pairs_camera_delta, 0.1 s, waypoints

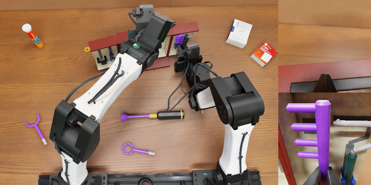R 164 -180 932, -26 -87 42, 96 -25 8, 10. L 13 -209 800, -7 -53 85, 100 -9 3, 0. Camera 919, 0 -32 -95

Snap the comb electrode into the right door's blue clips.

R: position x=+0 y=-5 z=+1 rotation rx=+0.5 ry=-0.2 rz=-0.5 grip=-10 | L: position x=+2 y=+13 z=+27 rotation rx=-4.3 ry=-1.1 rz=+1.2
